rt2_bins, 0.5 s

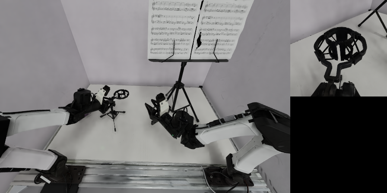R 240 -15 275, 79 61 12, -61 79 -5, 35. L 346 218 183, 74 -55 -38, -61 -79 -7, 34. Camera -169 14 676, 76 -1 -66, 1 -100 2

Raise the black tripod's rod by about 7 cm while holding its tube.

0 128 155 89 126 131 135 140 128 127 128 128 127 126 255
